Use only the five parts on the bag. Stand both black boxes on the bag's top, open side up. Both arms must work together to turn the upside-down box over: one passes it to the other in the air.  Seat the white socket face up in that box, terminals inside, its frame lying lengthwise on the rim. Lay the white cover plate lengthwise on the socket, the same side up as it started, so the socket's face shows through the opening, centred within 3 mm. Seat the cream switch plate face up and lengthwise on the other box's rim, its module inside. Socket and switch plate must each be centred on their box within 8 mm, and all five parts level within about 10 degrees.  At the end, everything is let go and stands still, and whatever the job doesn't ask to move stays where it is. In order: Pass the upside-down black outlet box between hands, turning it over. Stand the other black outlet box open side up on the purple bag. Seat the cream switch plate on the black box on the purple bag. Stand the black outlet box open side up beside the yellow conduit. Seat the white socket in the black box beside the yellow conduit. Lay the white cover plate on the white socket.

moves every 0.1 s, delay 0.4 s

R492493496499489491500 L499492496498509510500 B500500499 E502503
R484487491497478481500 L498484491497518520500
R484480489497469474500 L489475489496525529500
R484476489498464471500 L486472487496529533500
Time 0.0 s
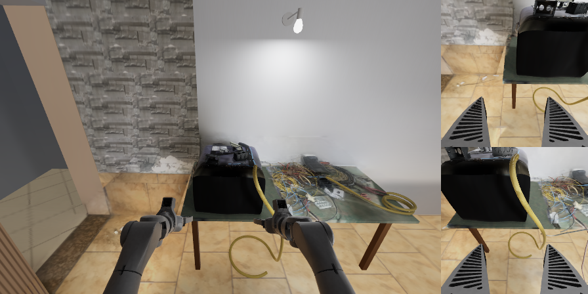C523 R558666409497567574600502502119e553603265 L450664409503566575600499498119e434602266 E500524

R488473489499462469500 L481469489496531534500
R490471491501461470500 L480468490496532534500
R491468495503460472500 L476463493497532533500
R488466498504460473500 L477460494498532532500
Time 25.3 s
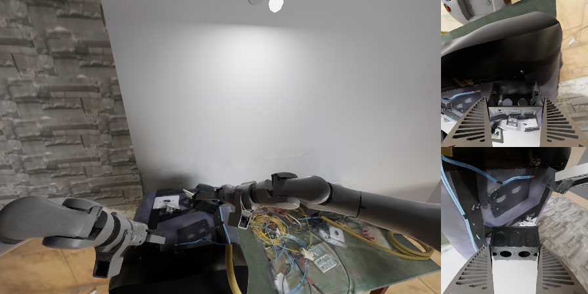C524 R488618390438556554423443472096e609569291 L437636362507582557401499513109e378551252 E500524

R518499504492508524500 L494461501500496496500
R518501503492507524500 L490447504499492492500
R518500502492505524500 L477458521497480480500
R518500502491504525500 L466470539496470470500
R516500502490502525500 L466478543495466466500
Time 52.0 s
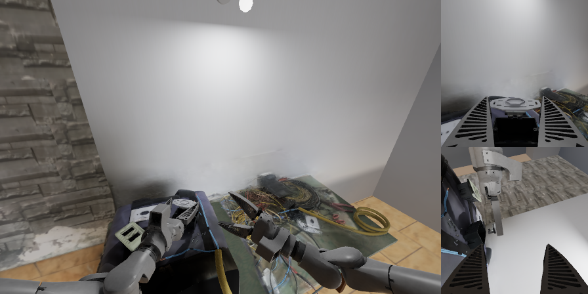C524 R504617376416484552528405516118e610588271 L464626390520516597598500480100e390561286 E500524

L500532496
L501530497
L501522498e505517492
L502515499e502513490
L501518493
L501511496
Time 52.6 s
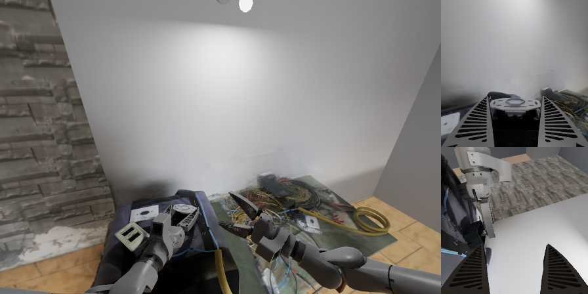C524 R504617376416484552528405516118e610588271 L464636390519513597598500481100e393567287 E500524

L501504499
L501502499
L501501498499500500519
L500500498499500500519
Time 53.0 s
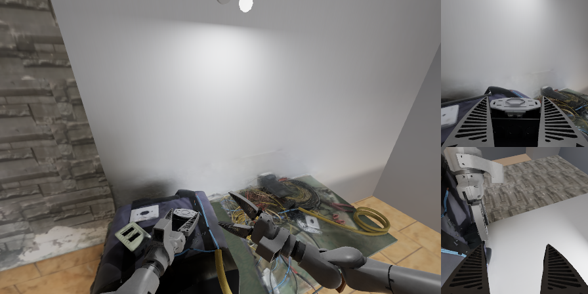C524 R504617376416484552528405516118e610588271 L464640390519513597598500481100e395571285 E500524

L499491498500500501511
L499482499e489491489
L494462505499500501492e480476486
L491455504497501502495
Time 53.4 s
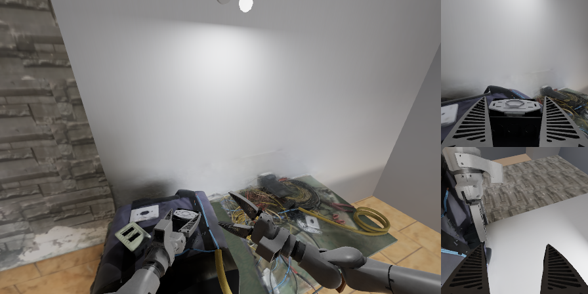C524 R504617376416484552528405516118e610588271 L464639389519514597598500481117e394570285 E500524

L478459524496501504492
L469466542495501505492
L461473547492502509492
L458478545488504513500
